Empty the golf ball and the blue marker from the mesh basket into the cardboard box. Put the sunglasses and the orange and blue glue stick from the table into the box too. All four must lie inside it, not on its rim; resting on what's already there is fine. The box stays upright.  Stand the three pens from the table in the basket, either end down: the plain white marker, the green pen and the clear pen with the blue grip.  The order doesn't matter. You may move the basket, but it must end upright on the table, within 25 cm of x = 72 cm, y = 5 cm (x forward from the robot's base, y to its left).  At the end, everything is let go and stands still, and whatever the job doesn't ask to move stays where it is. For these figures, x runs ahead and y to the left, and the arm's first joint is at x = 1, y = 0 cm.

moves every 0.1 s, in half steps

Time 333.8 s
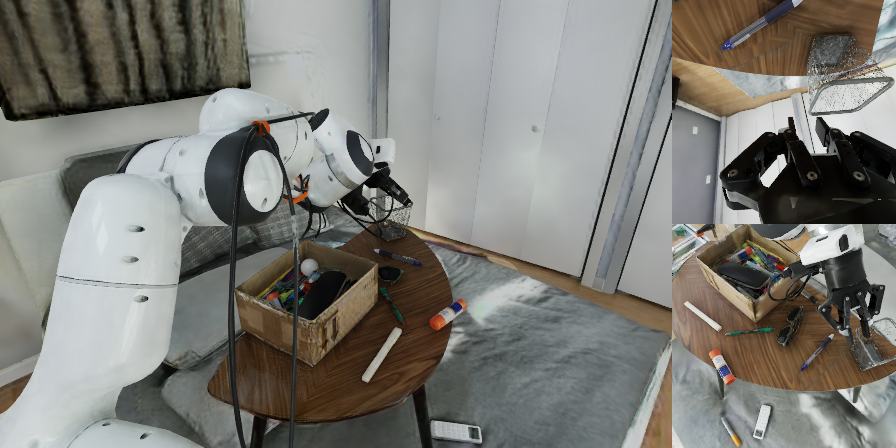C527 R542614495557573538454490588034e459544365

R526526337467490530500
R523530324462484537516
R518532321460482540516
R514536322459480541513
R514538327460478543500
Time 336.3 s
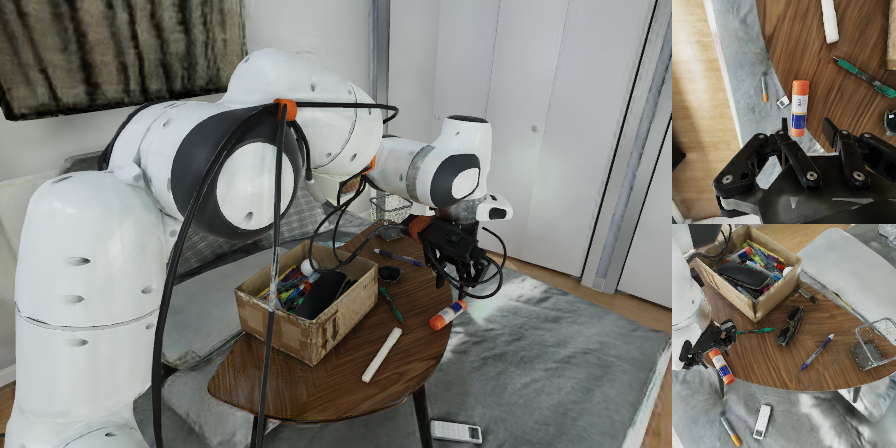C527 R554632419500600500434500575050e469532340

R502498504
R503498502
hold
hold
hold
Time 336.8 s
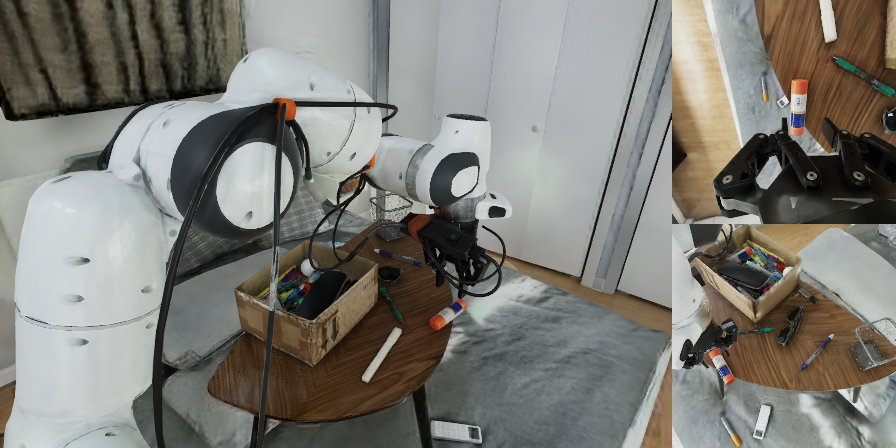C527 R554631419500600500434500575050e469532341

hold
hold
hold
R502504501
R502504501
R502504501
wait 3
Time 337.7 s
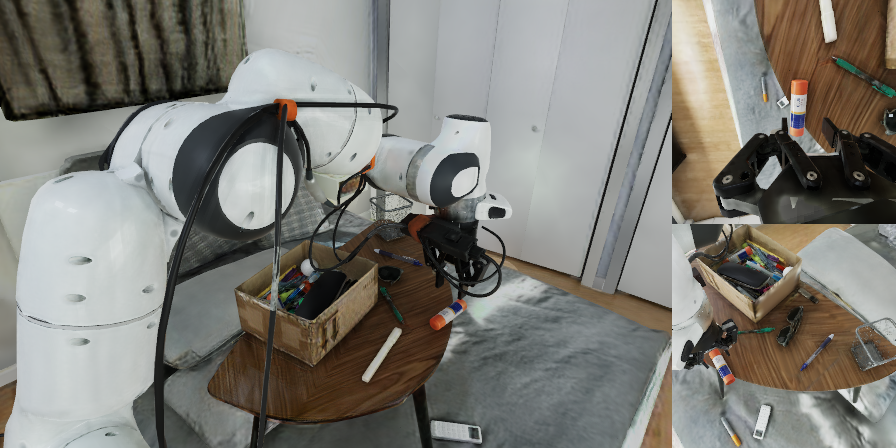C527 R554632420500600500434500575050e469532341

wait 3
R501512498
R501524498
R501542498
R502552497
R504548498
R504546498
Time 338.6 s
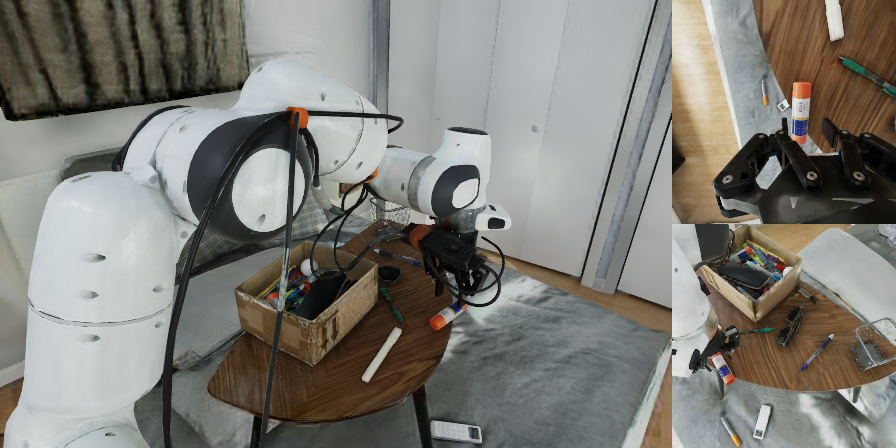C527 R555638419498600498434500575050e471534343

R502540497
R500534497
R498530496
R498526496
R498524496
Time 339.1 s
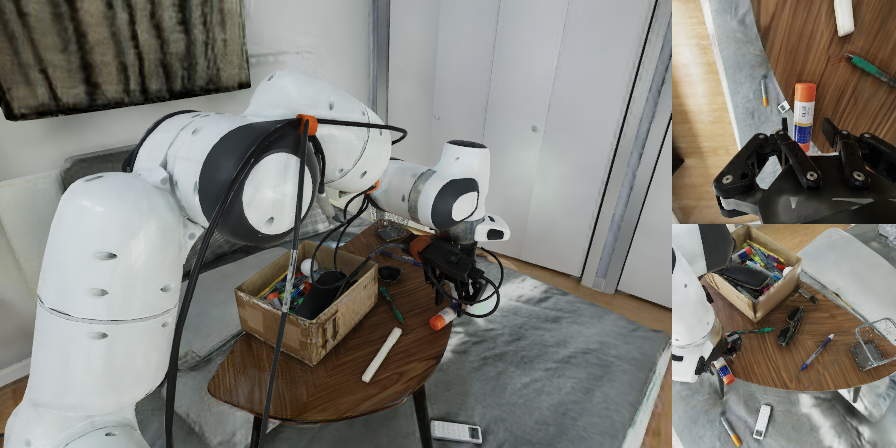C527 R555643419498600498434500575050e472535344

R498524496
R498524496
R498520496
R498514496
R498510496
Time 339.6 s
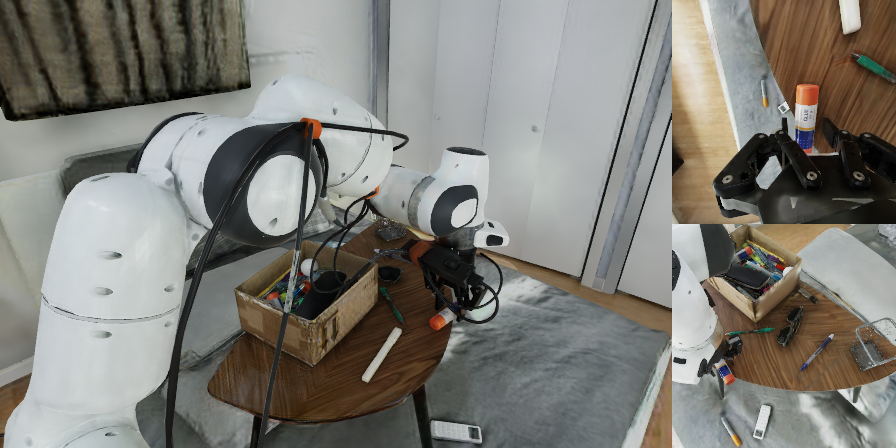C527 R555646419498600498434501575050e473536345

R498506496
R498506496505498496460
R496504495504498498460
R495500494503498500460
R494494495503498500463
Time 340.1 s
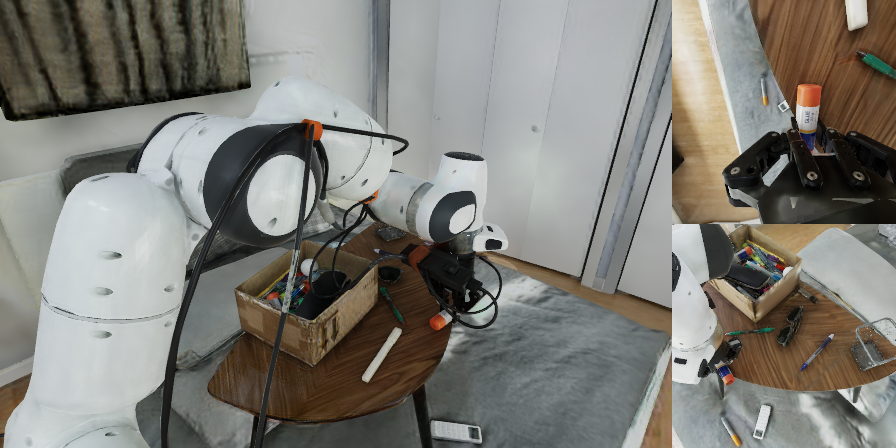C527 R555648419500600499434501575027e473536345

R495490496502498501473
R495492496500498500474
R497494498500500500474
R498498499500500500474
hold
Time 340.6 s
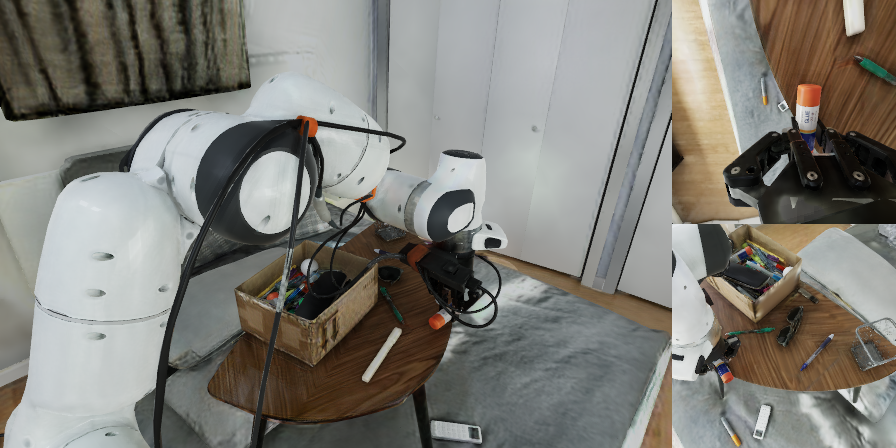C527 R555647419500600500433500575026e472535344

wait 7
R502488501
R502474501
R502438501
R502406501
R485386503499498502490
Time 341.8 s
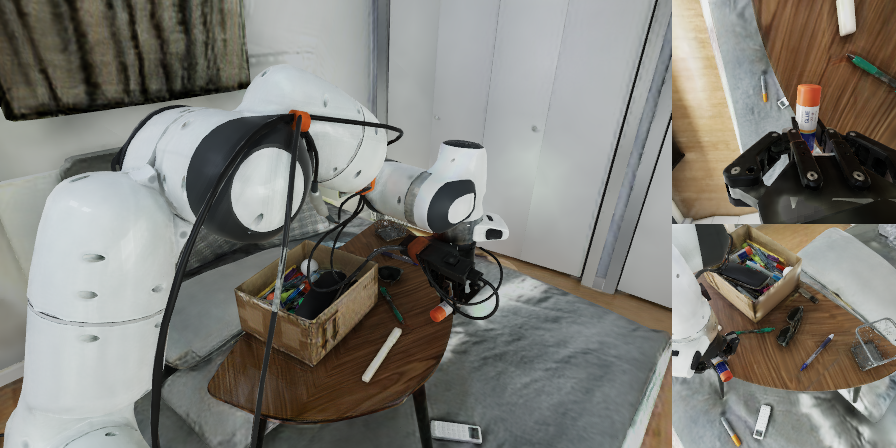C527 R555640419501600501433500575026e470533342

R469380504498496503490
R428390513498490503490
R389400524495486504490
R357416529495484504490
R340428529494484501490
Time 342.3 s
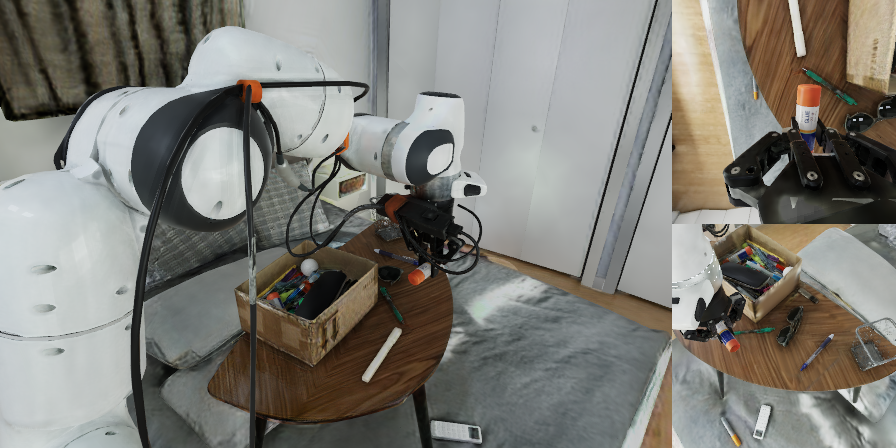C527 R541621425500600503428498569026e461527336

R333442521493486500490
R332450516493486500490
R333458514494488498490
R335462512494488498490
R340470512494490498490
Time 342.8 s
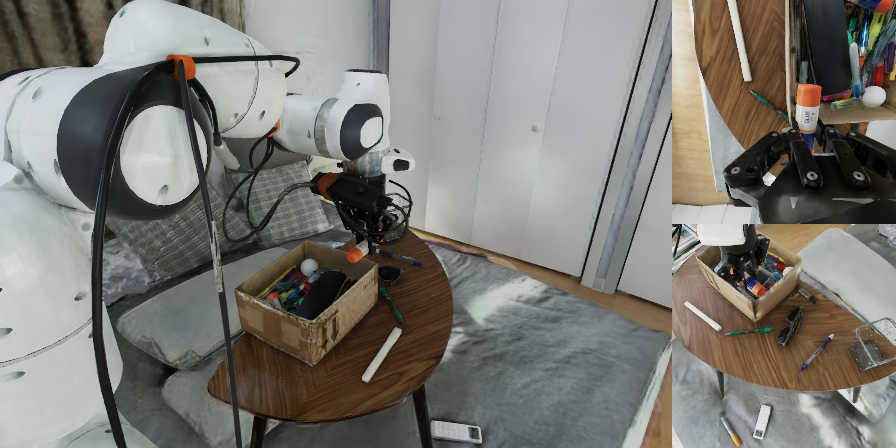C527 R509612434499600503420497560026e450522329

R346476511494492498490
R370486506494496498490
R391496505494498498490
R427506497494502498490
R455512493495502496490
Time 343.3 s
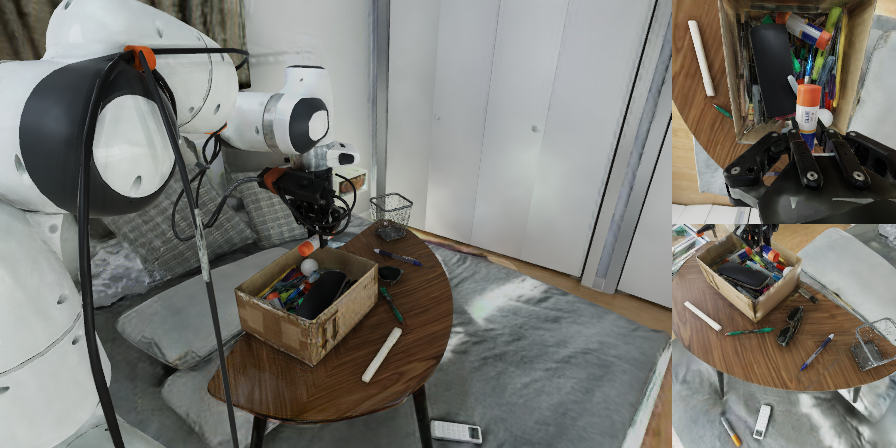C527 R486611438498600502417498555026e444521326

R482508491495504496490
R496504492496504495490
R501498496498504496490
R501496496498504496490
R501496496498504496490
